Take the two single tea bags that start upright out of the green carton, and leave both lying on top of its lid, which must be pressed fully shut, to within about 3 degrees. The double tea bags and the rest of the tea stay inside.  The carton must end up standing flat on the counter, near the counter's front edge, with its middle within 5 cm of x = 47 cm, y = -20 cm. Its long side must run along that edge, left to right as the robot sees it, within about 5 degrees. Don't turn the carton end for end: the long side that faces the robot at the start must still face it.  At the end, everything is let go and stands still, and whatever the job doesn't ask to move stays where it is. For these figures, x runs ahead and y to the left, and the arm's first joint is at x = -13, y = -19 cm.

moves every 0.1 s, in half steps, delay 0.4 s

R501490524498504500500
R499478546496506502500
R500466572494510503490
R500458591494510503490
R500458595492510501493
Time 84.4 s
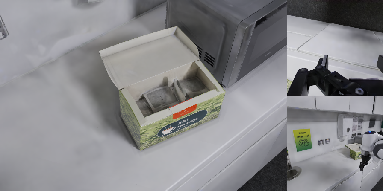C553 R495676280506598518433518428088e586569209

R501458597490510499494
R500460595490510497494
R498460593490508497494
R498464595490508497494
R499468597490508497494
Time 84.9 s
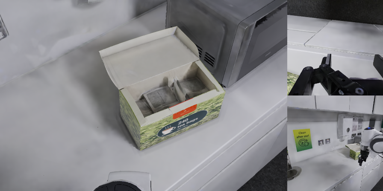C553 R496670294503599516427513433078e583568213

R499470597490508497500
R499474599490508497495
R499478599490508499495
R499480597490506499500
R499482599490506499495
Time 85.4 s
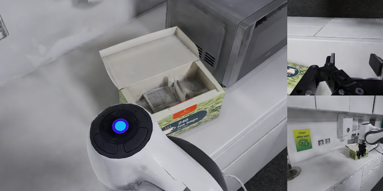C553 R496663311502599513422510438065e577568222

R497484599488506499495
R497486597488506499500
R495490599488506501500
R493492599488506501500
R493492597488506501500
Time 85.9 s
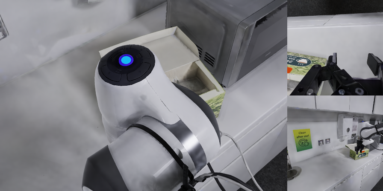C553 R496660329502599510418507443055e571569234

R493492597488506501491
R491492598488506503491
R492492593488506503494
R492494571490504503500
R493494561490502503496
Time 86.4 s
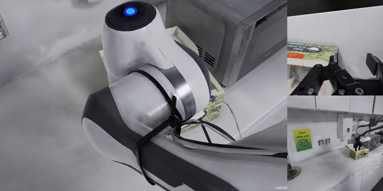C553 R497660347502600507415505448053e565573247

R491492549490500501500
R493490545492500501500
R494490539492500503500
R496492535492500503500
R499492528492500503500
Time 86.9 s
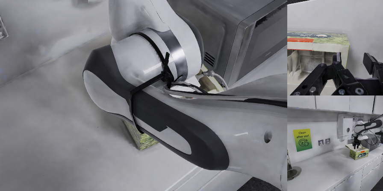C553 R496660361501600504413503451042e560578258

R499492524492500503500
R498492520494500503500
R498492520494500501500
R500492516494498501500
R499492512494498501500
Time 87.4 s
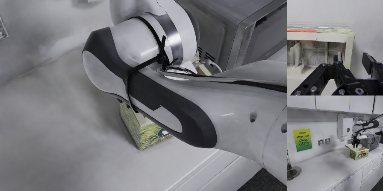C553 R496660367501600503412502453042e558582263

R501494508494498501500
R502494504494498501500
R502494500494498503500
R504492498494498503500
R504492498494498503500
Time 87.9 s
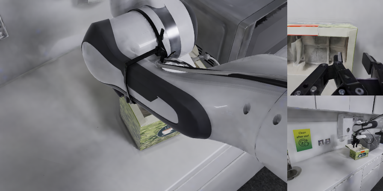C553 R495659370501600502411502454042e557584266

R502492500
R500496500
hold
hold
hold
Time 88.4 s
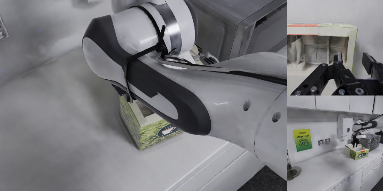C553 R496659370500600501412500453042e556584266

hold
hold
hold
hold
R496514500
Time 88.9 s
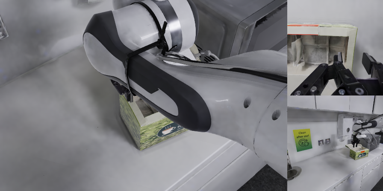C553 R496659370500600500412500453042e556585267

R492530503
R487554508
R481570510
R479562512
R483558510
R487550508504502502500
R491542505506504501500
R492532503506504501500
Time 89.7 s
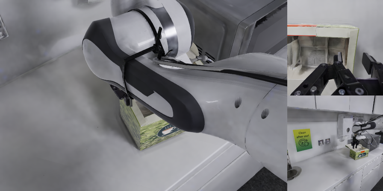C553 R494666371501600498412500452042e555587269

R494528501506504501495
R496524500506504501495
R496524500506504501500
R496526500504504502500
R496522500504504502500
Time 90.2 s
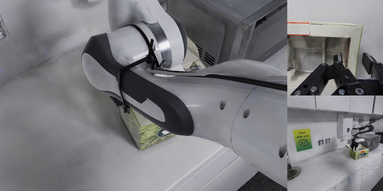C553 R493673372501600497412499452041e553589271

R496522500506504501500
R496522500506504501500
R496518500506504501463
R496514500506504501463
R496510500506504501467
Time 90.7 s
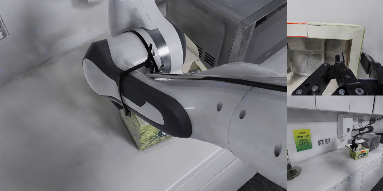C553 R493676372501600497412499452037e553589272

R496508500506504501476
R498508500504504502481
R498508500504504502481
R498508500504504502481
R500508500
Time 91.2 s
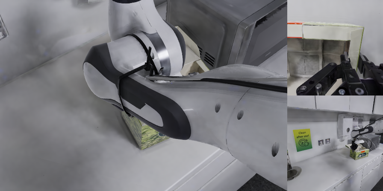C553 R493678372501600498412499452019e553589272

R500508498
R500508498
R500508498
R500508498
R500508498
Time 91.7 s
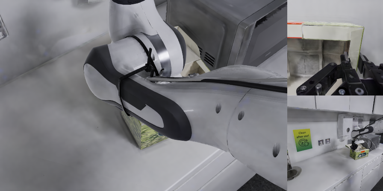C553 R493678372500600499412499453019e553589271

R500508498
R500508496
R500508496
R502508496
R502508496
R502508496
R492508479502500498490
R481508460500496498490
R468508433500494498490
R460508410500490498490
R466508413498492498490
R470506407498492496490
R473506404498490496490
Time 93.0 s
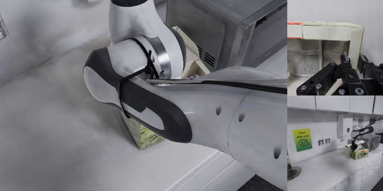C553 R491678371499600500412499452019e553588270

R483504419500492496490
R480504414500492496490
R478502410499490494490
R483502421499492494490
R479500418499492494490
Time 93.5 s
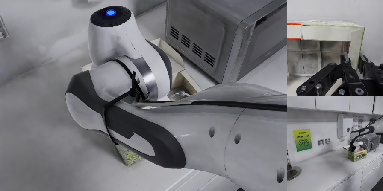C553 R482678357498600500415498447019e553584264

R476500414502490496490
R484500427502492496490
R481498424502490496490
R484498427502492496490
R484496431504492496490
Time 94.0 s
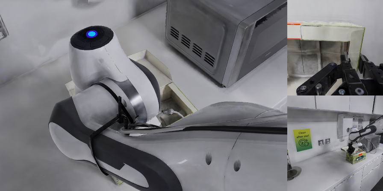C553 R476679344498600499418498443019e554580258

R492496449504494496490
R495496456504494496490
R498494462504496496490
R498494466504496496490
R498494468504496496490
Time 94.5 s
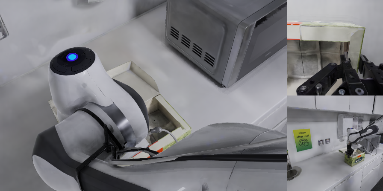C553 R470679332498600499421497439019e554578253

R499494470504496496490
R499492474504496496490
R499492476504496496490
R500492478504496496490
R502492480504496496490
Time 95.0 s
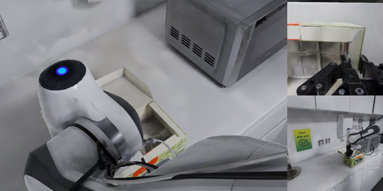C553 R468679326498600499422498437018e554577251

R504492485504498496490
R505492489
R507492493
R507492493
R507490493
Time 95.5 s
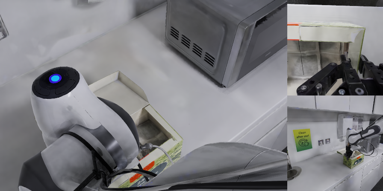C553 R466680323498600498423497436018e554577250

R507490493
R508492495
R508492497
R506492501
R504492504
R502492504
R502492504
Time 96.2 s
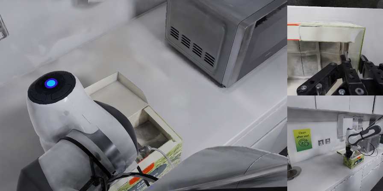C553 R466680322500600500424499435018e555576249

R502492504
R502494504
R502496502
hold
hold
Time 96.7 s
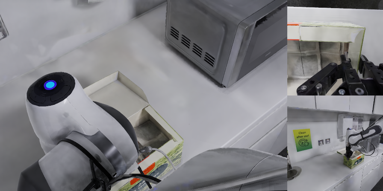C553 R467679322500600500424500435018e555576249

hold
hold
hold
hold
R496500502500500500522
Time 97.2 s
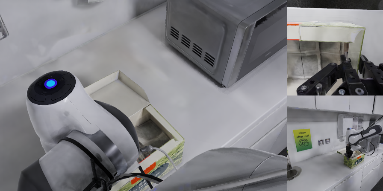C553 R467679322500600500424500436018e555576249

R496500502500500500522
R498502502500500500521
R500506498498500500512
R502510498
R500510496
R500510498
R500510498
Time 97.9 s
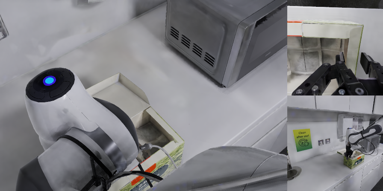C553 R467677322500600501424500436040e555576249

R498508498
R498508498
R498504498
hold
R498474498
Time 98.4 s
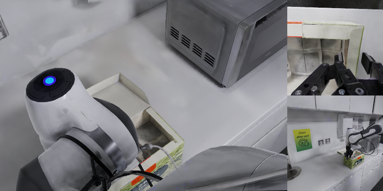C553 R467678322500600500424500436040e555576249

R496446498
R509406507
R522374514
R545386527500502500500
R564412537502504500500
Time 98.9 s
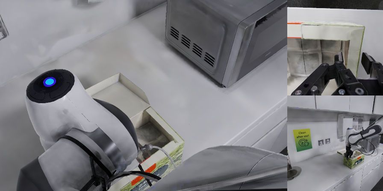C553 R467678322501600500424500436040e556576248

R575444542500504498500
R579468544500504498500
R581480545500504496500
R577484542
R559486528
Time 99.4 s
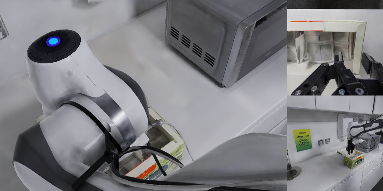C553 R475660328501600502421502438040e559574246

R551486521502500498504
R544486513
R544486511
R542488511502498498500
R539488510
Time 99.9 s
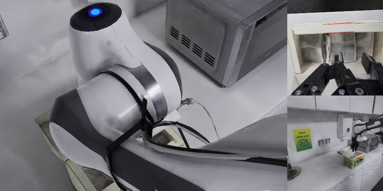C553 R488658338503600501419503442042e563573246

R533490506502498496500
R531490505
R528490503
R529488505504498496500
R529488507
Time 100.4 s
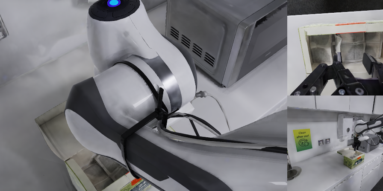C553 R492658341503600502418503443044e564573246

R525488503
R520490500
R518492496
R516492496
R514492496
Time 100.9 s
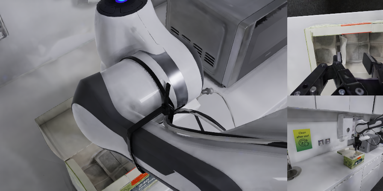C553 R495657342503600502417504444044e564572246

R510494497
R506498497
hold
hold
hold
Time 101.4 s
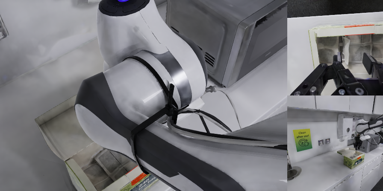C553 R497656342505600503418506443044e565572245

R496502502
R496500502
R496500502
R496500502
R496500502
R496500502
R496500502
R496500502
R496500502
R496500502
R496500502
R496500502
R496500502
R496500504
R496500504
R496522504500502500500
R497544506502504498500
R497572508504508496500
R499592506505510493500
R498586502505510493500
R500578498506508495500
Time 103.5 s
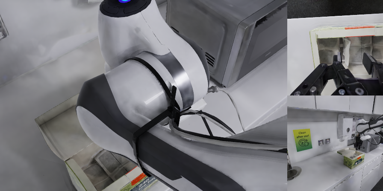C553 R497657342505600503419506442044e565572245

R500564498504506498500
R502554496504506500500
R502538496504506500500
R503532494504504500493
R503528494504504500493
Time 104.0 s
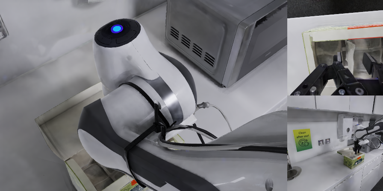C553 R497672344509600504417509445044e562574249

R503526494502504500495
R501526494
R501524494
R502524496
R502524496
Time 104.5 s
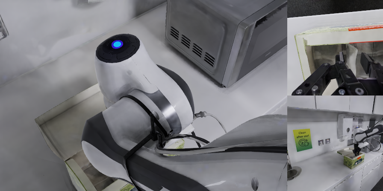C553 R497678344509600504417510445036e561575251

R504522496
R504516496504504500464
R504512496504504500464
R503508494504504500467
R503506494504504500477
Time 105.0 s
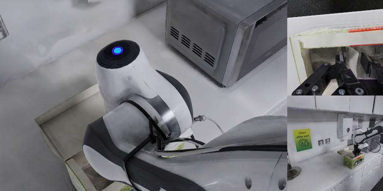C553 R497681344509600504417509445036e561575252

R503504494504506500486
R503504494502506500495
R503504492502504500494
R503504492502502500493
R503504492500500500495
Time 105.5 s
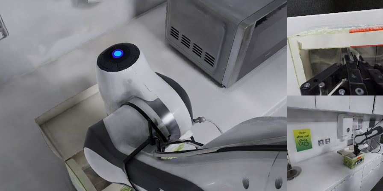C553 R497682344509600505417510445006e560575252

R503504494500500500494
R503504494498500500493
R503504494
R503504494
R504504496
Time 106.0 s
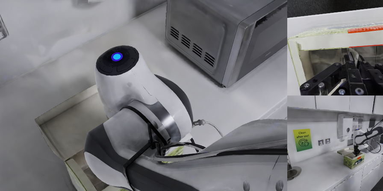C553 R497682344509599506416511446007e561575251

R504504496
R504504496
R504504496
R502504496
R502504496
R502504496
R502502496
R502502496
R502502496
R502484496
R500466496
R499438494
R498408496
R488388497502498496493
R478380498505494493493
R468392498512488485493
